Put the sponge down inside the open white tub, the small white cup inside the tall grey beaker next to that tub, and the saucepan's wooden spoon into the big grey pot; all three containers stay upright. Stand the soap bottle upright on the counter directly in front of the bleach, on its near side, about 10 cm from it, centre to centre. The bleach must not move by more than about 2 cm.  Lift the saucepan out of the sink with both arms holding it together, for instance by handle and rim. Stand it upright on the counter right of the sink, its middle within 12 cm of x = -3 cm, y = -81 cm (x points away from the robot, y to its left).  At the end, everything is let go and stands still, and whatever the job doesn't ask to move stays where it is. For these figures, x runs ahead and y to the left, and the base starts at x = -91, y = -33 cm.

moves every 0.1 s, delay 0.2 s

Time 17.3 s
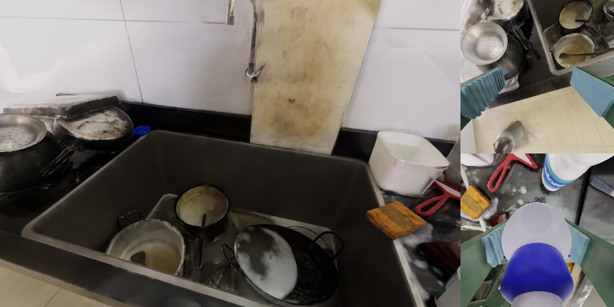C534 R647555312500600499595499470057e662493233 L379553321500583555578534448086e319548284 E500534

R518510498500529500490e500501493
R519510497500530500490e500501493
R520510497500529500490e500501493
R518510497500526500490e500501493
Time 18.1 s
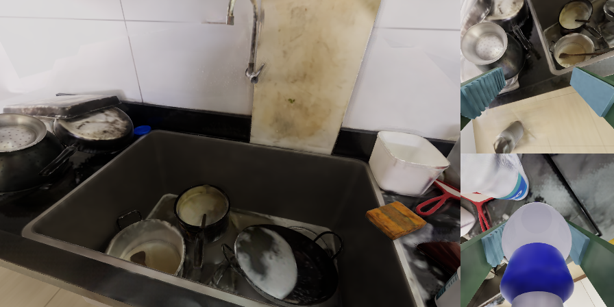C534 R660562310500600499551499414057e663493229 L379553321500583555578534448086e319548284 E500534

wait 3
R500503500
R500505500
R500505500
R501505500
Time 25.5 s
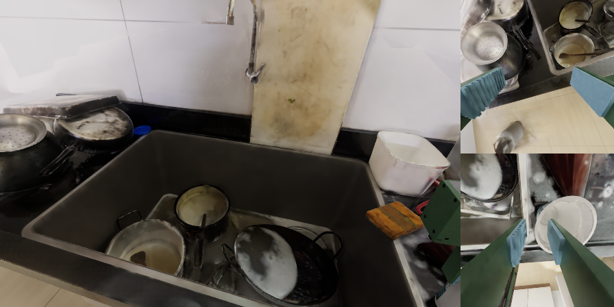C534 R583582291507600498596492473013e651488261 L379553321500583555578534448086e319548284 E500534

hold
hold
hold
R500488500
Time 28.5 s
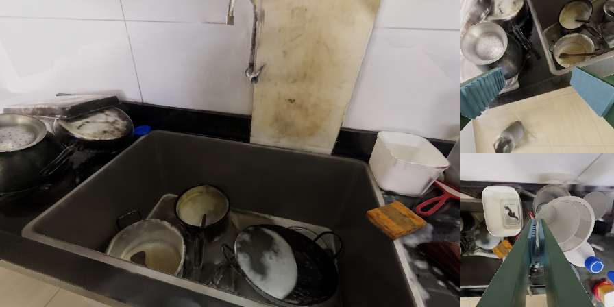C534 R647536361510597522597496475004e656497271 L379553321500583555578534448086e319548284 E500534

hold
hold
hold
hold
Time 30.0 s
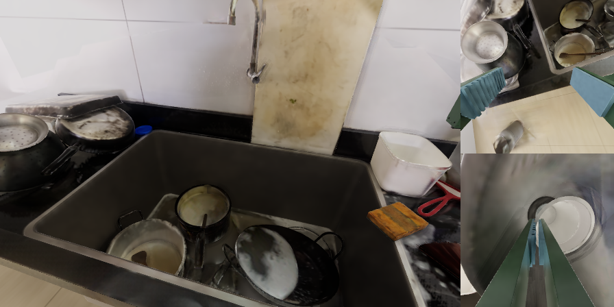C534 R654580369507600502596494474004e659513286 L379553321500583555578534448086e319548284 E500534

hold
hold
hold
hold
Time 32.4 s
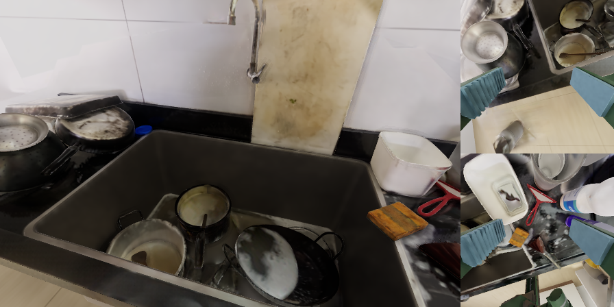C534 R630542348507600500580494440086e651494274 L379553321500583555578534448086e319548284 E500534

R461530505503505499500e485486499
R454538501503508500500e480482499
R453546493502511501500e477480497
R456552485500514503500e475479496
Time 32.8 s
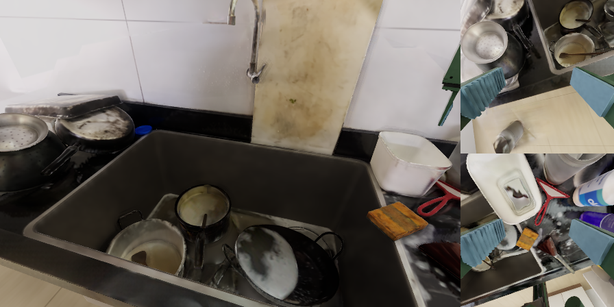C534 R617552350508600504576496435086e647490274 L379553321500583555578534448086e319548284 E500534

R461553477499517504500e474479495
R468551472499519504500e474480494
R477545471498520504500e476483494
R485537473498519503500e479486495
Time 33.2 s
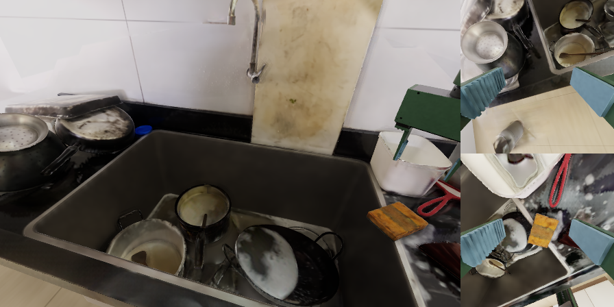C534 R599574343504600503559500419086e637482272 L379553321500583555578534448086e319548284 E500534

R491527479499516502500e484490496
R496516487499510501500e490494497
R499506496499504500500e495498499
hold
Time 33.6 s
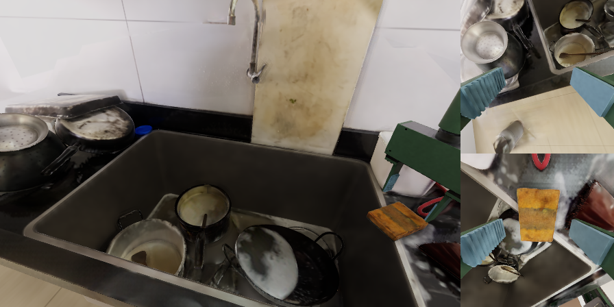C534 R593588333500600500537500407086e630476270 L379553321500583555578534448086e319548284 E500534

hold
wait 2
R501506500
R500512500
R500509500
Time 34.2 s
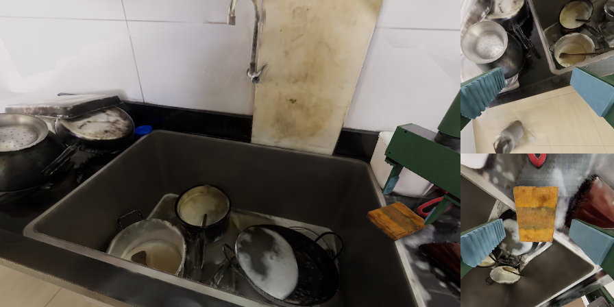C534 R593589333500600500535500406086e629476271 L379553321500583555578534448086e319548284 E500534

R501509499e511508505
R501513500e512510507
R500510500
R501510500
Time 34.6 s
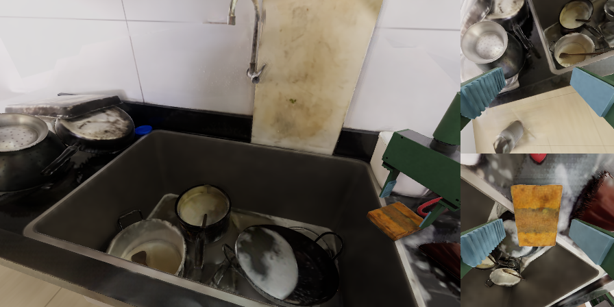C534 R593593333501600500534499406086e630477273 L379553321500583555578534448086e319548284 E500534

R501513500
R500509499
R500509500
R501513500
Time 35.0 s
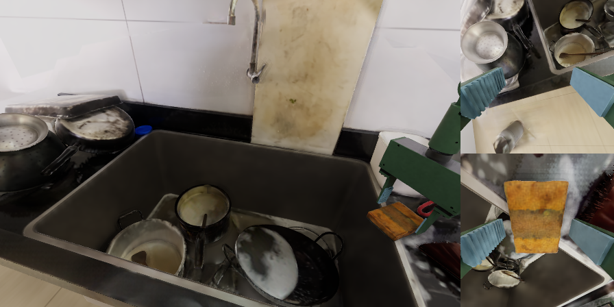C534 R593597333500600499535499406086e631479275 L379553321500583555578534448086e319548284 E500534

R501510500
R500503500
hold
R500500500500500500460
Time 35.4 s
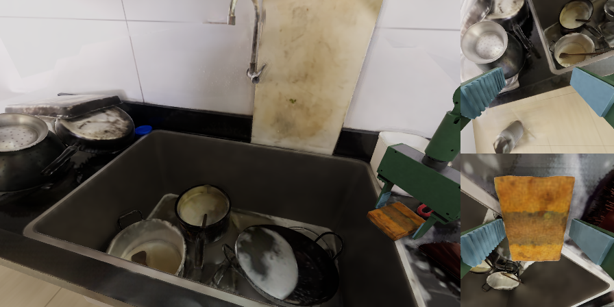C534 R593601333500600499535499406086e631480277 L379553321500583555578534448086e319548284 E500534

R500501500500500500460
R500501500500500500460
R500500499500500500460
R500500500500500500460
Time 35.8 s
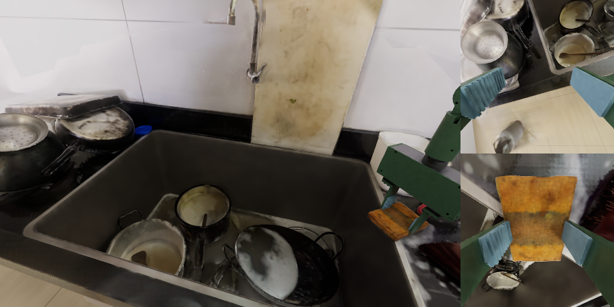C534 R593601333500600499535499406060e631480277 L379553321500583555578534448086e319548284 E500534

R500501500500500500460
R500490499
R500479499
R500466500
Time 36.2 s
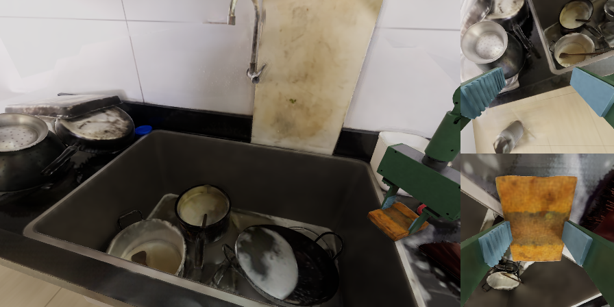C534 R593600333500600499534499406060e631480276 L379553321500583555578534448086e319548284 E500534

R499458500
R499454501501499500490e508496480
R501454502501498500490e510499483
R505457508501493501490
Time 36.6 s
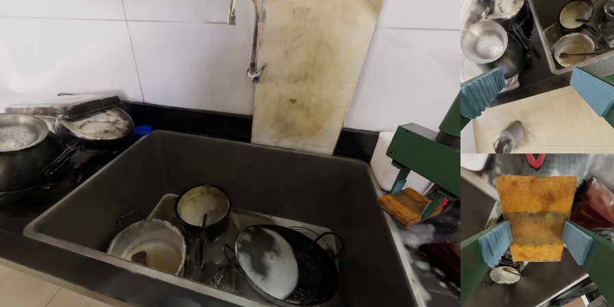C534 R593586333501600499535499406061e632477270 L379553321500583555578534448086e319548284 E500534

R507460514500489501490
R507470513500490500490
R506479510500492500490
R503490505500495500490
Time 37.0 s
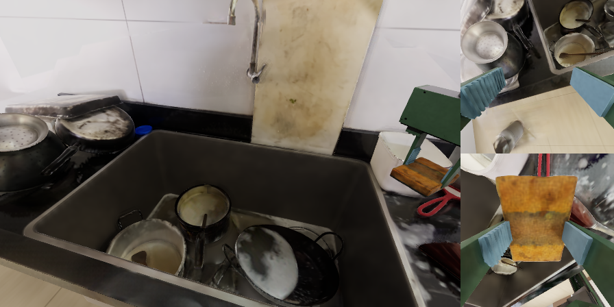C534 R596566338500600500546500411061e634477266 L379553321500583555578534448086e319548284 E500534

R501497502e505504502
Re504504502
hold
hold
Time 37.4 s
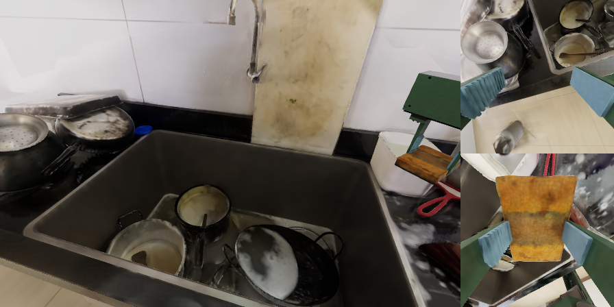C534 R596563339500600500551500414061e635478267 L379553321500583555578534448086e319548284 E500534

hold
R500501501e500501501
R502500506500497500490e499501503
R504500511501493500490e499502506
R506501517501491500490e500504509
R509501521501489500490e499505512
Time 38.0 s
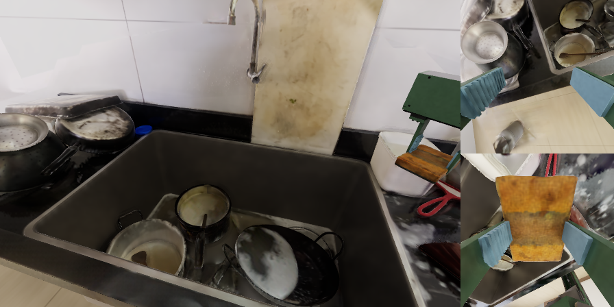C534 R597563341500600501555501416061e635479268 L379553321500583555578534448086e319548284 E500534

R511501524502486500490e499506513
R513501527502485500490e499506514
R514502529502484499490e499507516
R516503529502483499490e499508516
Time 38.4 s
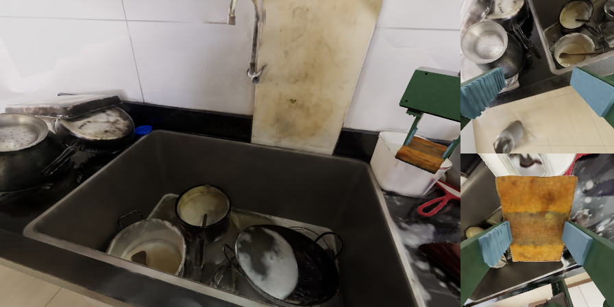C534 R601563349499600503569502427060e635481273 L379553321500583555578534448086e319548284 E500534

R517503529502483499490e499508515
R518504528502483498490e499509516
R518504526502483498490e499509515
R517504524502485498490e499508514
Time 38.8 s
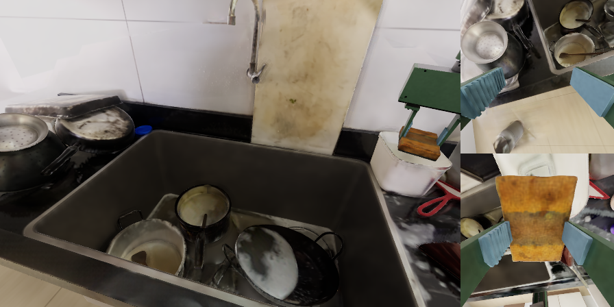C534 R609564363500600506587503451060e635484280 L379553321500583555578534448086e319548284 E500534

R516504522502486498490e499508513
R514504519501488498490e499508511
R512504515501490498490e499507510
R509503510501493498490e499505506
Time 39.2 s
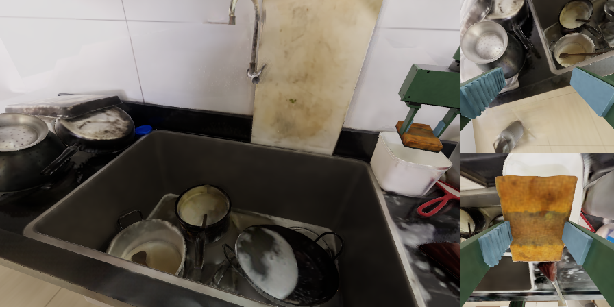C534 R615565371501600509595502469060e634487285 L379553321500583555578534448086e319548284 E500534

R506502506500496499490e499503504
R502501503e499502502
hold
hold
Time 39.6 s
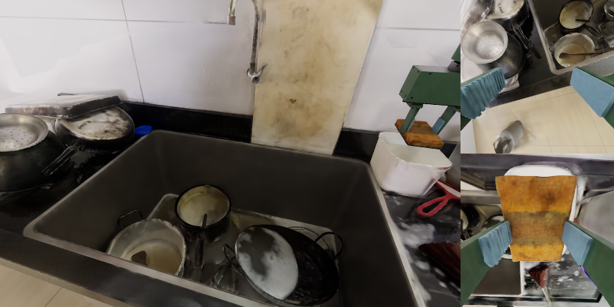C534 R618566375502599510597500477061e634489287 L379553321500583555578534448086e319548284 E500534

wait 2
R501517502e503504502
R502553503e509513508
R501579499e513520513
R500567495e511517511
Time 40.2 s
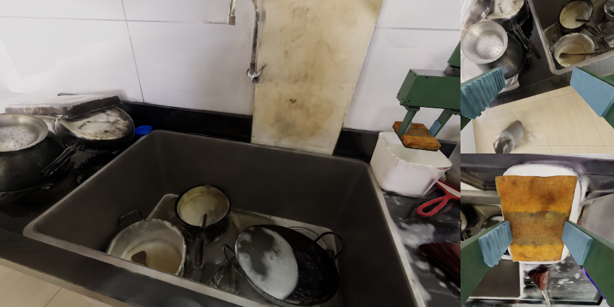C534 R618572376502599510598500478061e634490289 L379553321500583555578534448086e319548284 E500534

R499530497e505508505
R500506499
hold
hold
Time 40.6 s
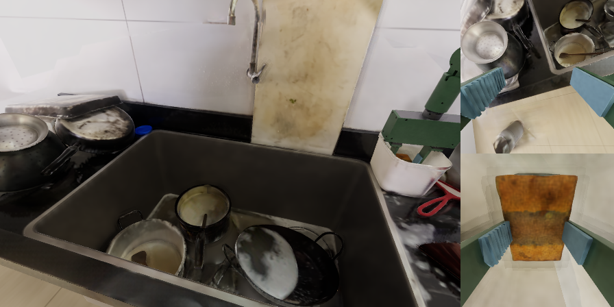C534 R618593375503600509598499478061e637495292 L379553321500583555578534448086e319548284 E500534

hold
R500500500500500500521
R500501500500500500521
R500501500500500500515
hold
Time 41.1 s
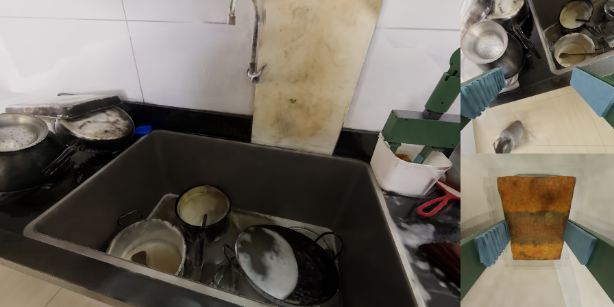C534 R618593375503600509598499478073e637495292 L379553321500583555578534448086e319548284 E500534

hold
hold
R500487500
R500473500
R500458501
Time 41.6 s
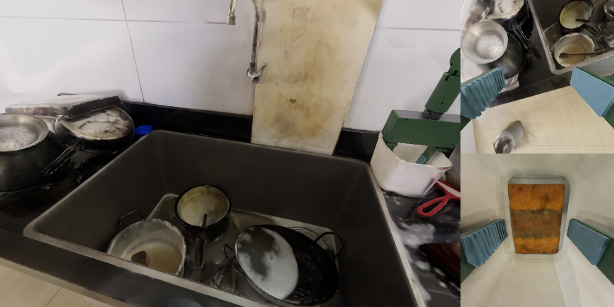C534 R618592375503600509598499478081e637495292 L379553321500583555578534448086e319548284 E500534

R499449500
R483454493501503500490
R467462486501507500490
R459467483500507500485
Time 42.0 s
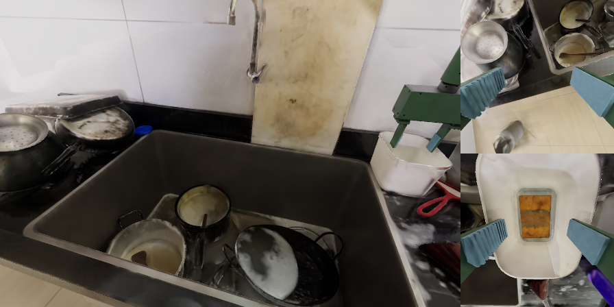C534 R616572374503599510597500475076e634489288 L379553321500583555578534448086e319548284 E500534

R457469482500507500488
R457470481500508499485
R457470482500508499488
R463475485500506500488
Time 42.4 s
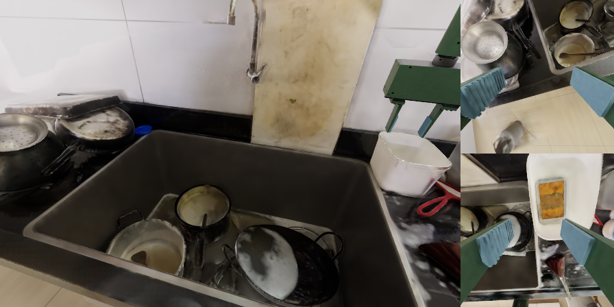C534 R599559367504599510593500463056e625481283 L379553321500583555578534448086e319548284 E500534

R470480487500505500491e490494495
R484490493e498499499
R496498498
hold
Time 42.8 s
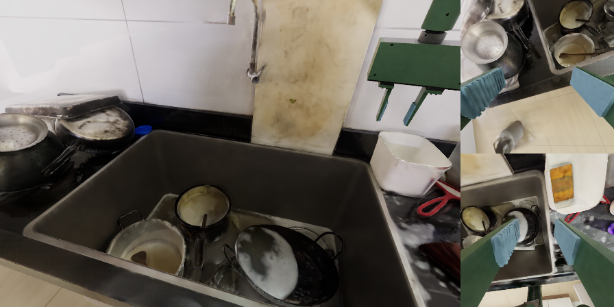C534 R586551362505599509590500457046e618476280 L379553321500583555578534448086e319548284 E500534

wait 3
L503502502499500500500e501500502
L513505507495502498500e506497508
L527509513490503496500e512494517
L541514519486503494500e519491525
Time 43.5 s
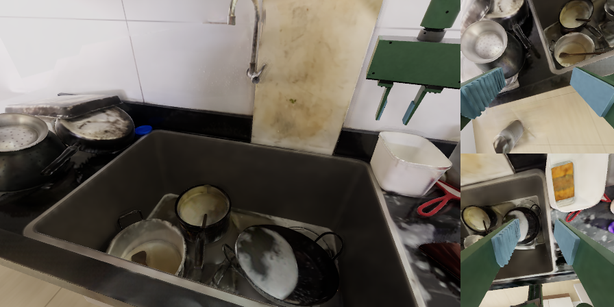C534 R586550361505599509590500456046e618476280 L381554322502585553578532447086e320547286 E500534

L553520523482503493500e525489532
L562527525478502493500e532488537
L570534527476500494500e540487541
L575541528475496495500e547488543
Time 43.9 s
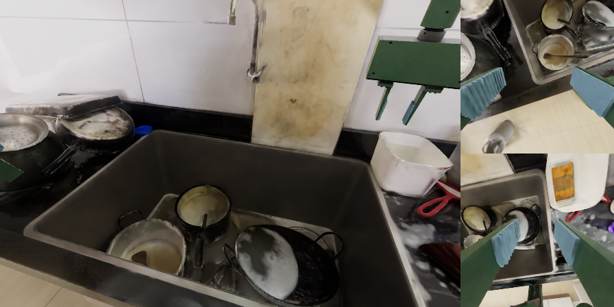C534 R586550361505599509590500456046e618476280 L399560330511594533578513439086e328544296 E500534

L578550529476493497500e554490543
L578559529477489499500e559493541
L574567529479486501500e564496538
L568573530483484504500e568499534
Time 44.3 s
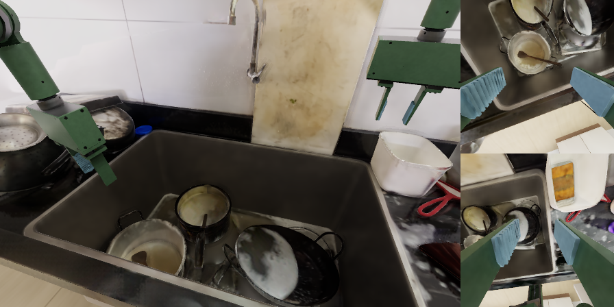C534 R586550361505599509590500456046e618476280 L430579342517599500583486446086e348539313 E500534

L560578532488482506500e571501529
L551579533493482508500e571504523
L541576534498483509500e570507517
L533571536502484509500e566509512
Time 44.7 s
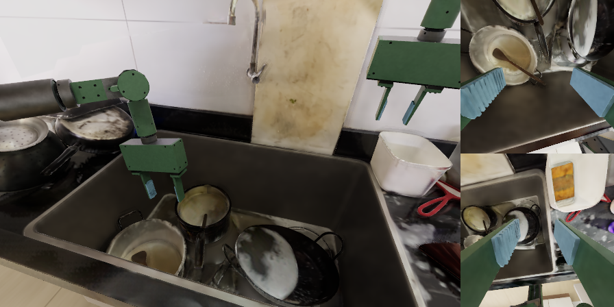C534 R586550361505599509590500456046e618476280 L457610356514597482595482473086e376539326 E500534

L525562536506486508500e562509507
L519552535508489507500e554509503
L514540533508491506500e547509500
L511529528508493505500e538509498
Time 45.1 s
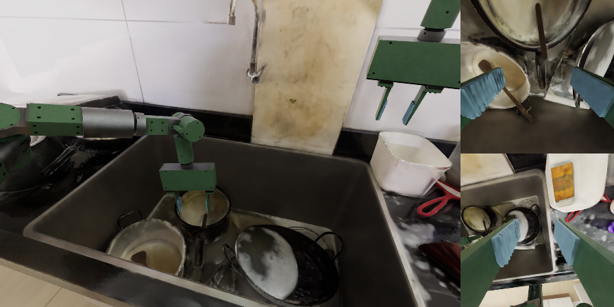C534 R586550361505599509590500456046e618476280 L470640374504599491600495497086e404542331 E500534

L508519520507496504500e527506498
L505511512504498502500e516504498
L502504504e506502499
hold
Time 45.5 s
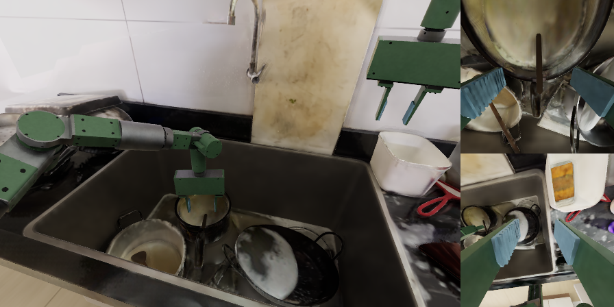C534 R586550361505599509590500456046e618476280 L473649383499600500600501504086e417545330 E500534

hold
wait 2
L501507501
L502513501
L503510500
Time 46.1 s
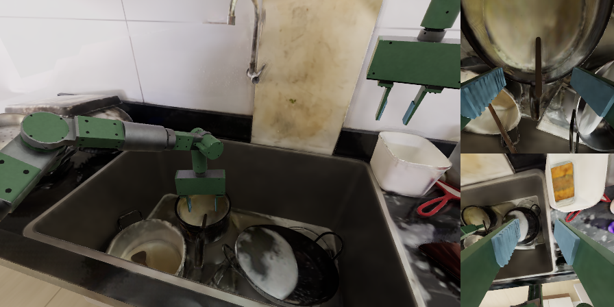C534 R586550361505599509590500456046e618476280 L473649383499600500600501505086e418545330 E500534

L501510500500500500486
L501513501500500500486
L501511500500500500495
L500510499500500500484
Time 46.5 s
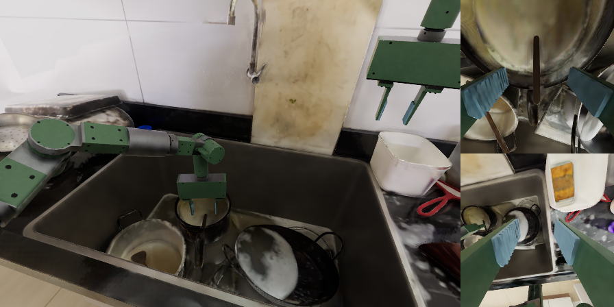C534 R586550361505599509590500456046e618476280 L474654383499600500600501505076e419548331 E500534

L500513499500500500484
L500511500500500500493
L500510500500500500483
L500513500500500500484
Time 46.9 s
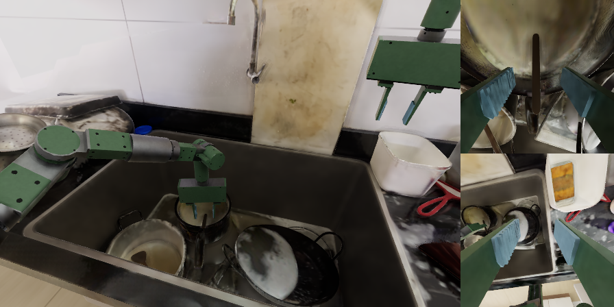C534 R586550361505599509590500456046e618476280 L474658383499600500600501505059e420552331 E500534

L500511499500500500493
L500511499500501500483
L500513500500501500484
L500510499499500500494
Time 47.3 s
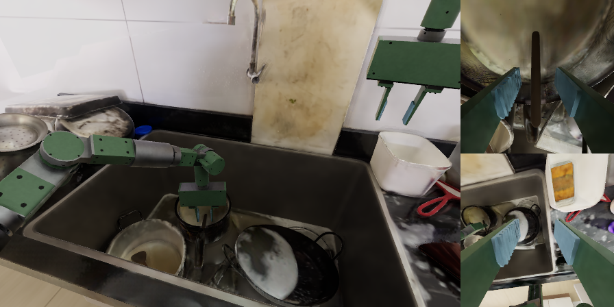C534 R586550361505599509590500456046e618476280 L474663383499600500600500505039e421554331 E500534

L500504500
hold
L500501499500500500470
L500501499500500500470
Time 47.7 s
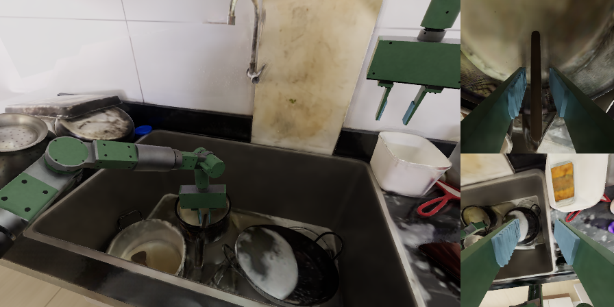C534 R586550361505599509590500456046e618476280 L474665384499600500600501505030e422557331 E500534

L500500500500500500486
L500500500500500500488
L500501500500500500488
L500501500500500500488
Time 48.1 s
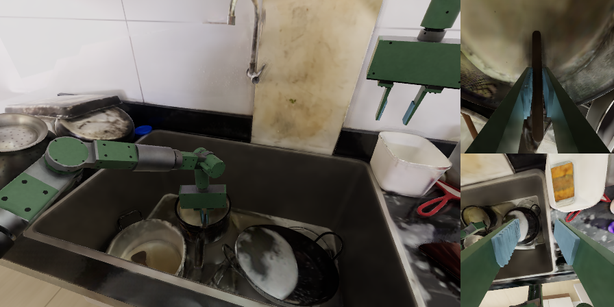C534 R586550361505599509590500456046e618476280 L474665384499600500600501505013e421556331 E500534

L500487499
L500473497
L501457495
L500448493
L500444491
L500445489
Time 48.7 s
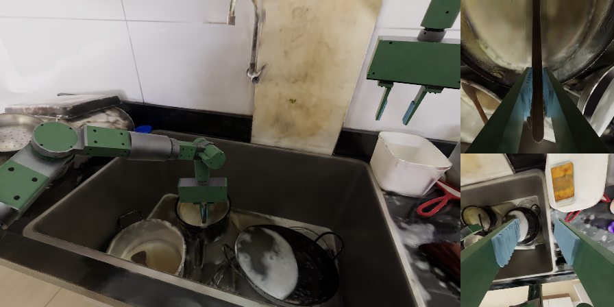C534 R586550361505599509590500456046e618476280 L475653381499600500600501504013e419547330 E500534

L500454490
L500464492
L500482496
L500495499
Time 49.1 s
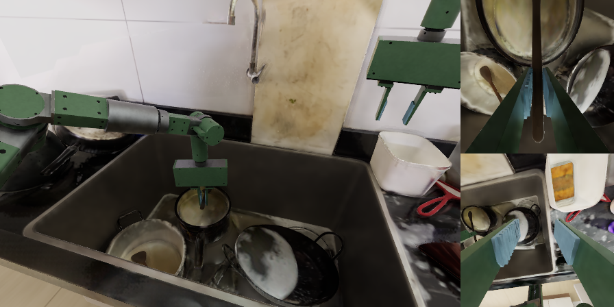C534 R586550361505599509590500456046e618476280 L475633377499600500600501504013e415533328 E500534

hold
hold
hold
hold
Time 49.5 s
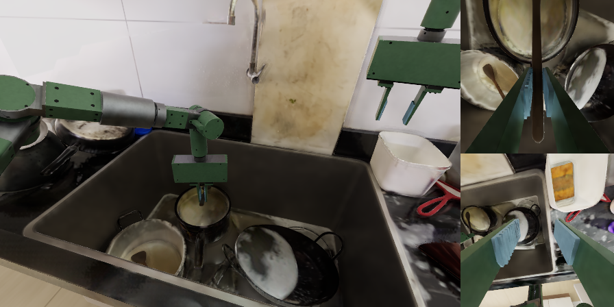C534 R586550361505599509590500456046e618476280 L475629376499600500600501504013e414529327 E500534

L498500498500498500490e498497499
L492499491500494499490e491487497
L484497481499488499490e483476493
L476495471498482498490e477467489
L470495463496478498490e472462485
L466494457495476498490e470461481
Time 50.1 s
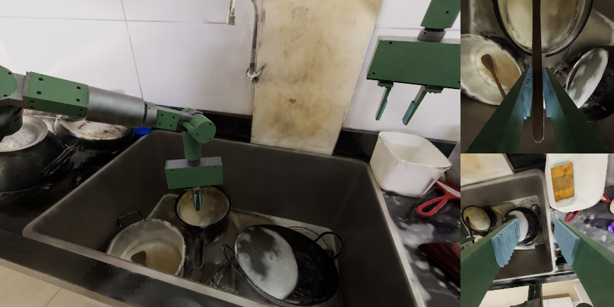C534 R586550361505599509590500456046e618476280 L469629368501600498598499522013e408521324 E500534

L466494453495475498490e470463479
L469495455495476498490e472467479
L477496463495481498490e479476482
L486497477497489498490e487486489
